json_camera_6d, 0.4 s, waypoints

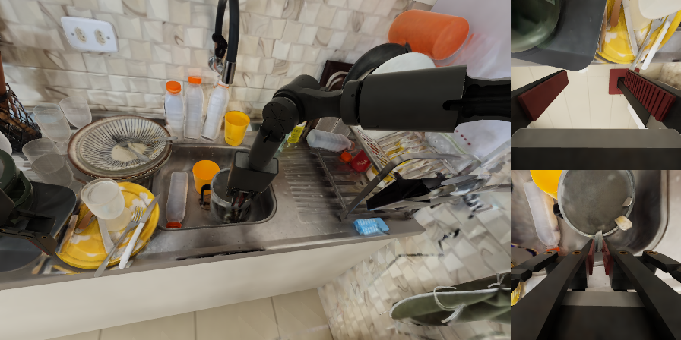R -53 91 656, -26 49 83, 97 17 20, 13. L -401 141 387, -19 65 73, 96 -1 26, 86. Camera 721, 21 -65 -73
{"right": {"position": [-0.053, 0.091, 0.656], "rotation": [0.049, -0.853, 0.520, 0.965, 0.175, 0.195], "gripper": 0.013}, "left": {"position": [-0.401, 0.141, 0.387], "rotation": [-0.177, -0.760, 0.626, 0.965, -0.008, 0.263], "gripper": 0.086}}

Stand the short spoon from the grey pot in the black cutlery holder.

{"right": {"position": [-0.036, 0.056, 0.589], "rotation": [0.031, -0.812, 0.583, 0.967, 0.171, 0.187], "gripper": 0.000}, "left": {"position": [-0.401, 0.140, 0.387], "rotation": [-0.177, -0.759, 0.626, 0.964, -0.007, 0.264], "gripper": 0.086}}
